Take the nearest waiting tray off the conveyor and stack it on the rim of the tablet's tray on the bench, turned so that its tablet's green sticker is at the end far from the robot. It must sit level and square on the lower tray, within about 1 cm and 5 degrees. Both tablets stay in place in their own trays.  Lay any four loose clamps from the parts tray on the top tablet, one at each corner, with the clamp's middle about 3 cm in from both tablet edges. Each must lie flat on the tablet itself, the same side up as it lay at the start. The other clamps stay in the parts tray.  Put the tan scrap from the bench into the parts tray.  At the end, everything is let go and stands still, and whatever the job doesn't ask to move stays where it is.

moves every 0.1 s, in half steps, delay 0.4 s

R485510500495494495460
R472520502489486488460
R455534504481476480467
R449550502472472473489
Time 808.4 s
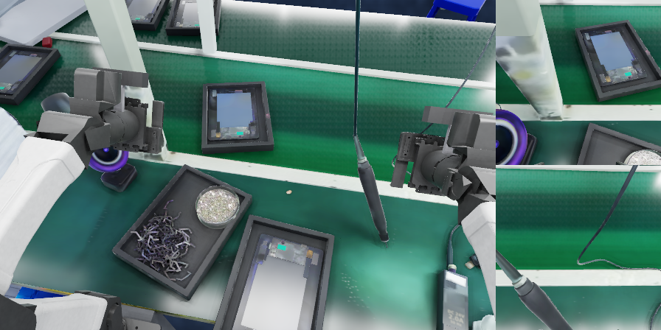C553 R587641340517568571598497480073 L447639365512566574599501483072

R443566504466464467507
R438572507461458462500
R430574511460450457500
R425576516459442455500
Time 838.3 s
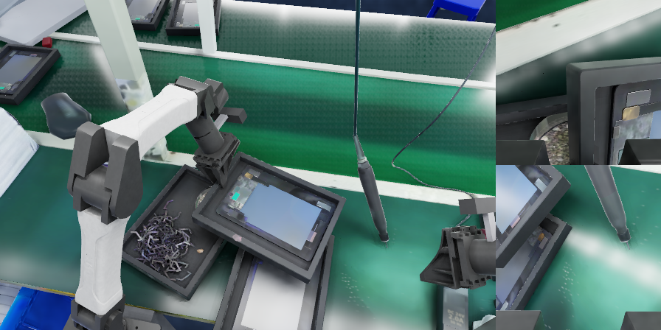C553 R588664299451580535587541528020 L487672357532594486577466446018

L587514415482552491490
L563516433479536492490
L555518431480534496490
L557518423480534498490
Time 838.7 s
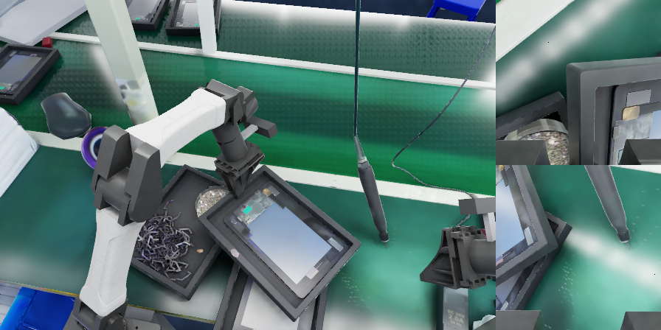C553 R588664299451580535587541528020 L500672348526594478555467424018

L544516440480526498490
L546518434478526498490
L544518434478524498490
L531530449481516501490
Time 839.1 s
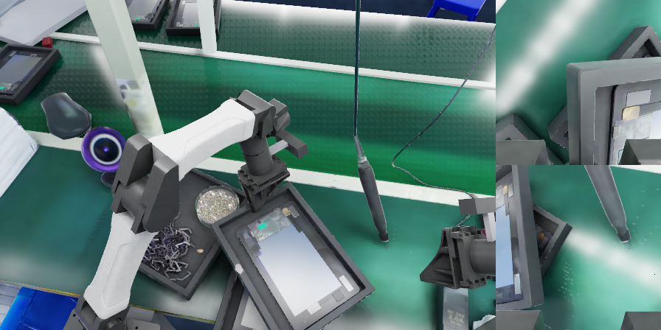C553 R588664299451580535587541528020 L507673342522595476543469415018

L521542456483512501490
L510552463482506503490
L500560465479504507490
L491552458475502507490
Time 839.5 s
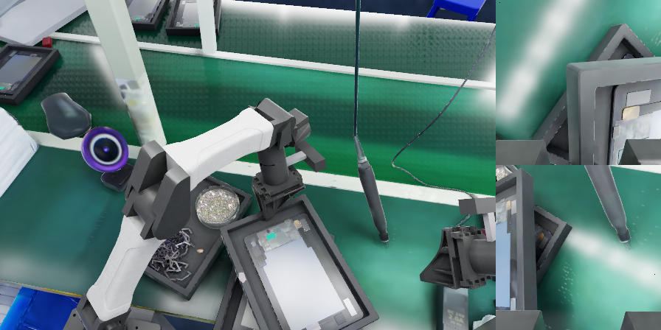C553 R588664299451580535587541528020 L514673336519595476532471410018

L496546457476502505490
L498544456474502505490
L498542456474504505490
L498538456476504505490
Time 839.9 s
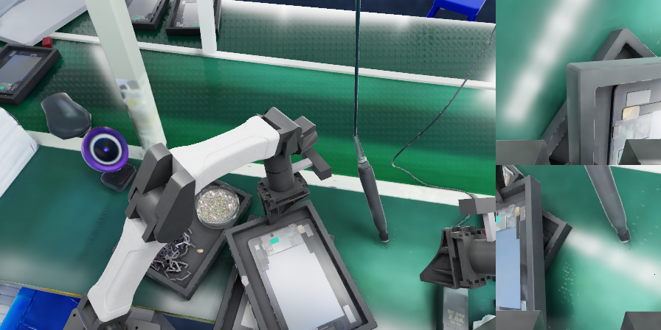C553 R588664299451580535587541528020 L515678337518596479532474409018

L496542455476504505490
L496544455474504505490
L496544455474504505490
L496538455474504505490
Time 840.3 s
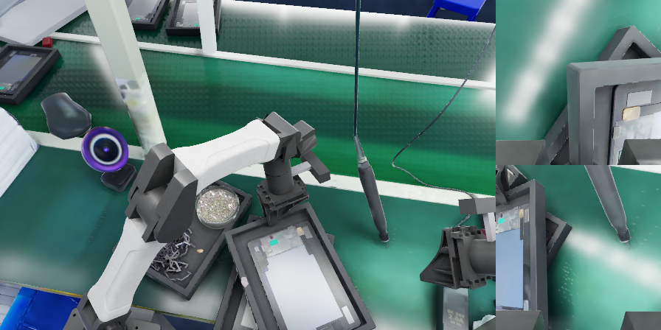C553 R588664299451580535587541528020 L515680337518596479532474409018

L494536455476504505490
L494534455476504505490
L494532455476504505490
L494528457476504505490
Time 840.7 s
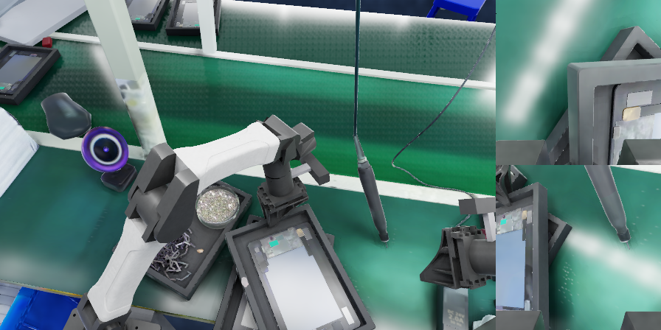C553 R588664299451580535587541528020 L515682337519596479532474409018

L496528457476504505490
L499526460476504504490
L500520465479504502490
L501512473484502499490
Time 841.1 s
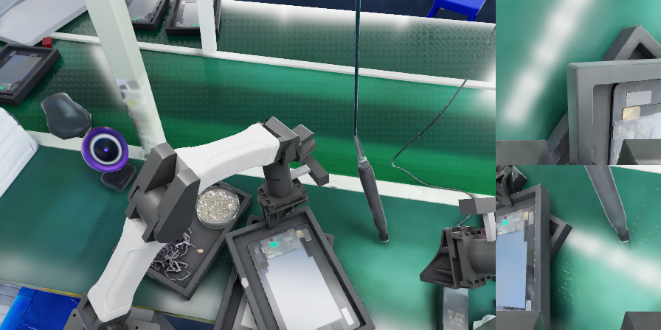C553 R588664299451580535587541528020 L515683337518596479532474409017

L502508478488502499490
L502508480488502499490
L501508482489502501490
L502508484489500501490
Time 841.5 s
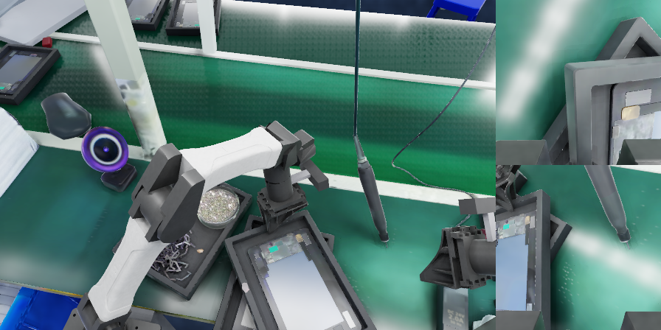C553 R588664299451580535587541528020 L515685335517595475532471410017

L501508488491500502490
L501508488493498502490
L501508488494498500490
L501508490494498500490
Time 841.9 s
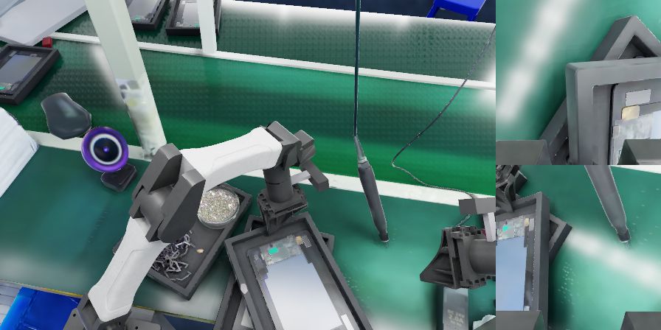C553 R588664299451580535587541528020 L515685334517595473530468410017

L501508488493498502490
L501508488493498502490
L501508490494498500490
L501508490494498500490
L501508488493498502490
L501508490493498502490
L501508490494498500490
L499500498494498500514
L496492507493496502513
L496490507496496501512
L500490529511498499500
L503474534517498499500
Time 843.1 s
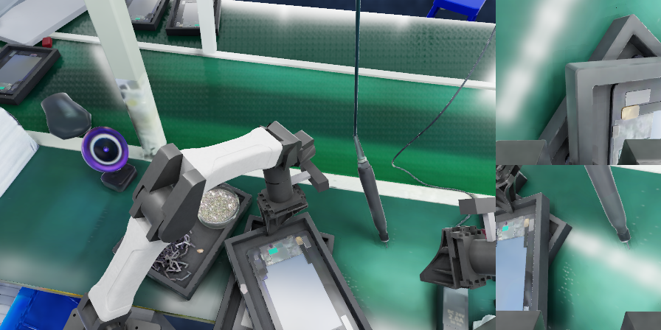C553 R588664299451580535587541528020 L514685332517593469530465411026

L502460538519500499500
L500442544521500498500
L504430551526500497500
L504432553530490498500
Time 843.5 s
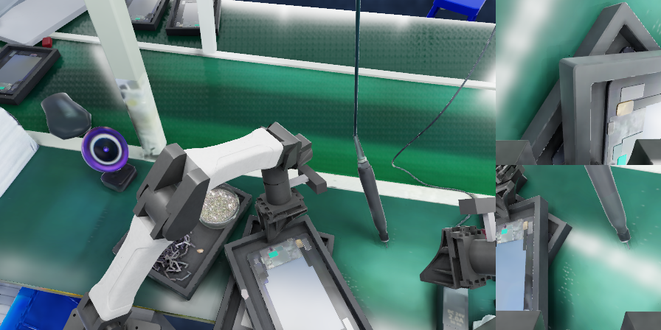C553 R588664299451580535587541528020 L513684329516590460532457415030

L501442554532482499500
L493444548534468506500
L486434548537456510500
L479432529540444512500
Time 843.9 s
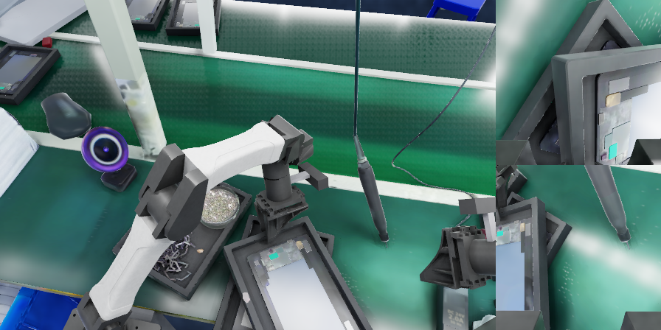C553 R588664299451580535587541528020 L514677328516589458532455417030

L470434510542434514500
L459448484541422516500
L455462468538412519500
L450470457534400520500
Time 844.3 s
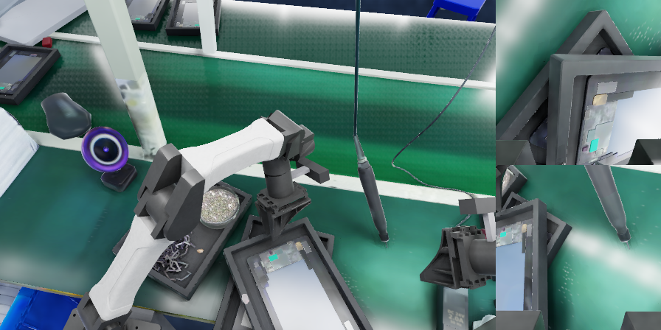C553 R588664299451580535587541528020 L515674326520589458548454425030

L454476458532392518500
L457478463532388513500
L462480466531386509500
L471482479530390504500
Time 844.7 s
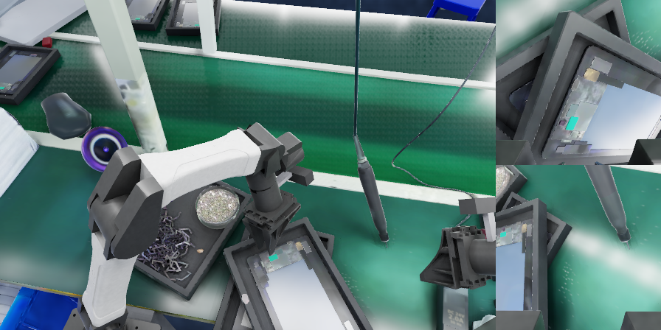C553 R588664299451580535587541528020 L510670311526591469574461445030

L477486491531394501500
L485490508530404496500
L489494518531410492500
L499502533532422490500
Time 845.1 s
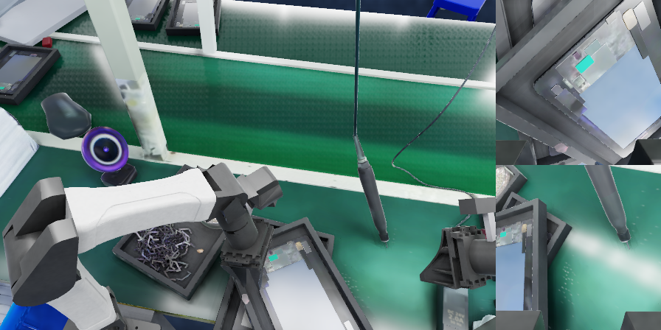C553 R588664299451580535587541528020 L502669293529594480593468483030

L504506543532434490500
L510500559534448491500
L512490568536462490500
L516480573537472488500
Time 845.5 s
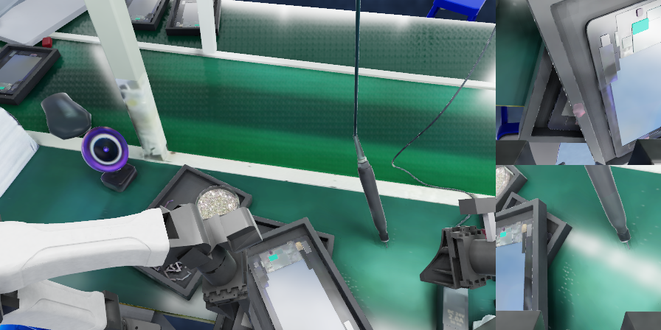C553 R588664299451580535587541528020 L498671282531595489595471515030

L517478571537478486500
L516478569537480488500
L514478568537482488500
L509484563534484491500
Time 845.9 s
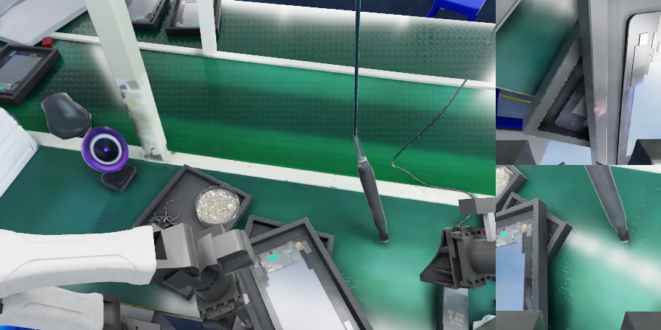C553 R588664299451580535587541528020 L498674280530595493592473528030

L505492554528486496500
L500500544524488503500
L498502537520492504500
L498502529516494502500
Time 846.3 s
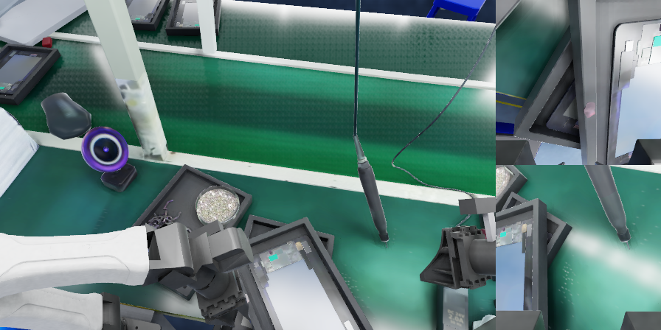C553 R588664299451580535587541528020 L500671283536593499589466529030

L500500521510496501500
L500498515506498500500
L502496509
L501496504
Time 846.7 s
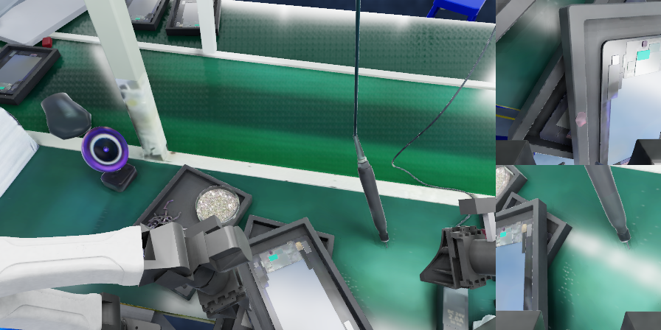C553 R588664299451580535587541528020 L499671286535593507589465530030

L502496501
L502496499
L502496499
L502496499
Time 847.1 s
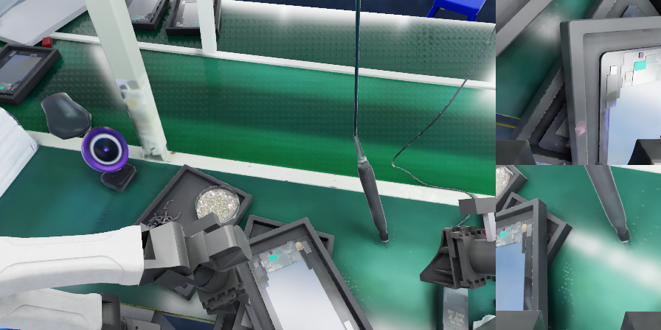C553 R588664299451580535587541528020 L499672288534593510588464530030

L502496499
L502498499
L502498499
L502498499
hold
L507502491500496500512
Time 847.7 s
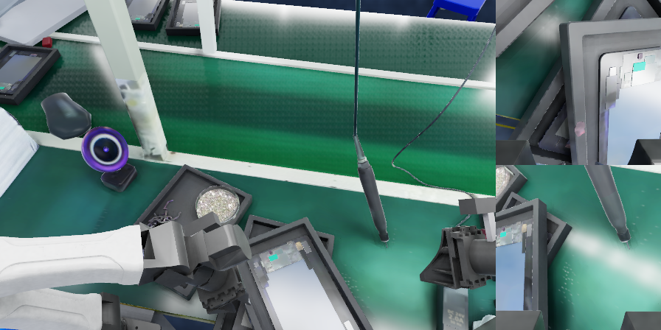C553 R588664299451580535587541528020 L499671288535593510588464530030

L513508483500494500512
L517512478500492500507
L515516475501488502500
L508526486501488504500
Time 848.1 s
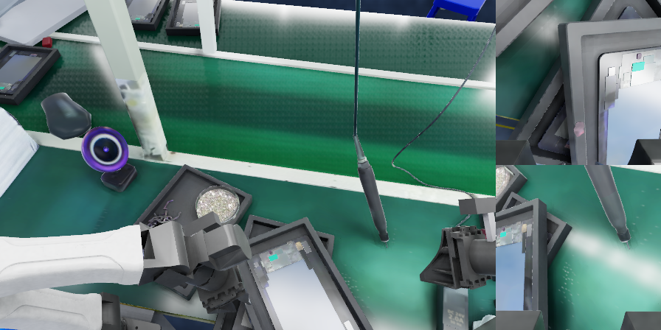C553 R588664299451580535587541528020 L499671289535593510588464530035

L504532495500490506500
L496542501500492508500
L490552499499494510500
L484566498499494512500
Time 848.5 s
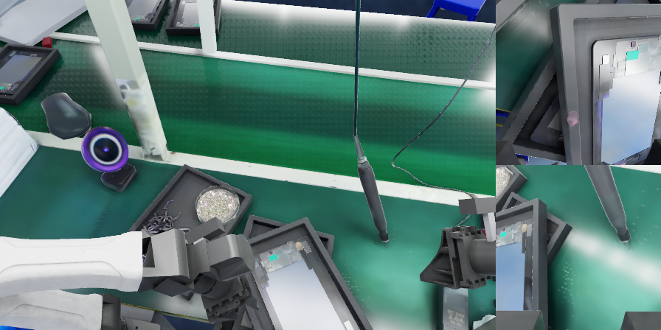C553 R588664299451580535587541528020 L503671285538592511587460531043

L480578496498494514500
L480582496498496516500
L480580496498496516500
L478576496498496516500
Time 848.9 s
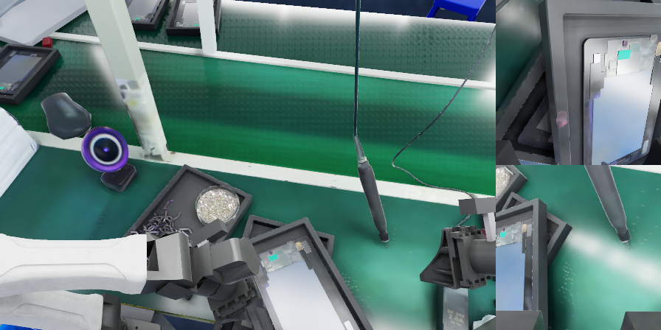C553 R588664299451580535587541528020 L506672286541590513584457532043

L476574495498496514500
L474562497498496514500
L472550496498496514500
L474540495498496514500
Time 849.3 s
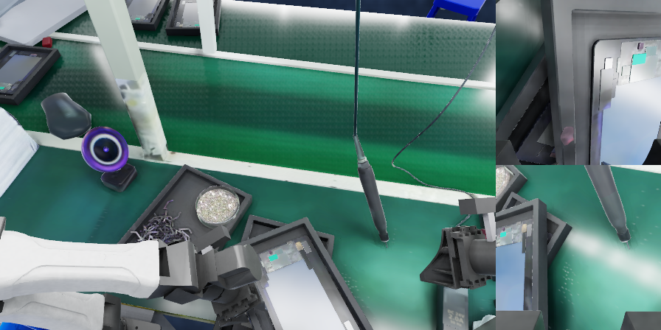C553 R588664299451580535587541528020 L507679286540591513584458533043

L476536495499496512500
L476536495499496512500
L476536495499496512500
L480530496499496512500
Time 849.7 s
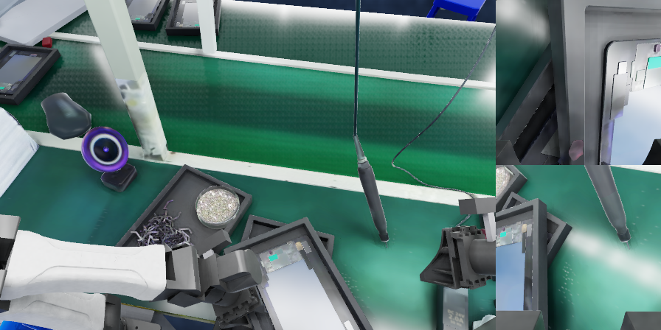C553 R588664299451580535587541528020 L506683286540591513585458533043

L488516497498498506500
L495506496
L495506496
L495506496
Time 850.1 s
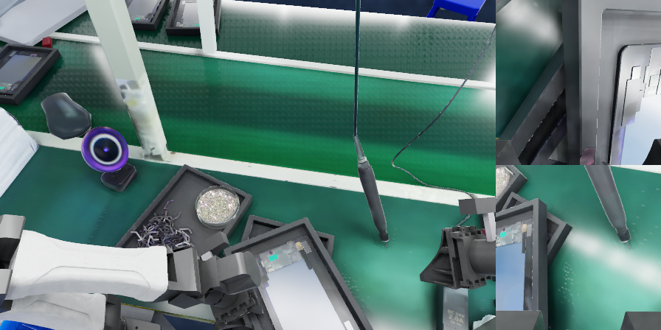C553 R588664299451580535587541528020 L504686286536592513586462534043

L495506496
L495506496
L495506496
L494506498
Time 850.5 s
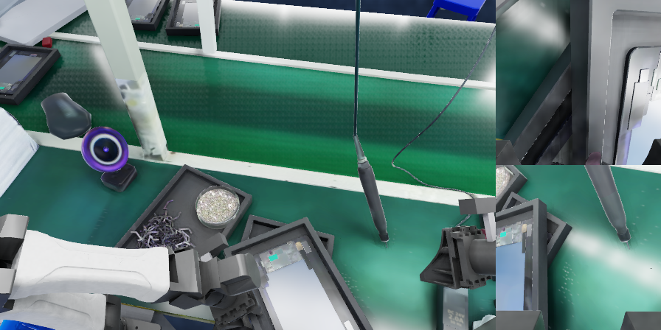C553 R588664299451580535587541528020 L504686286536592513586462535043

L495506496
L495506496
L495506496
L500504500499502502460
L508502502499502502460
L498506499498504506472
L498506499498504506475
L498506499498504506475
L498506499498504506475
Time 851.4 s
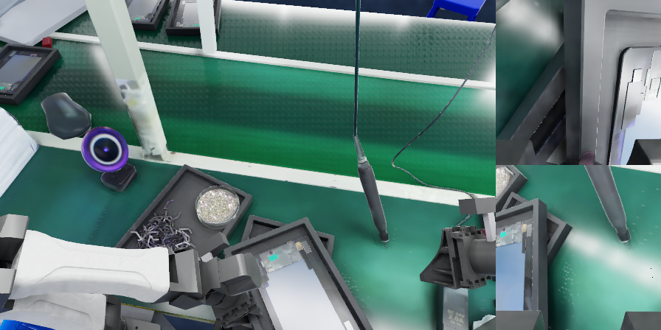C553 R588664299451580535587541528020 L505686287537592514585460535026

L498494499498504506490
L498482499498504506490
L500468500498502506477
L504450501499502502479
L512454501499502496480
L524456505501502490481
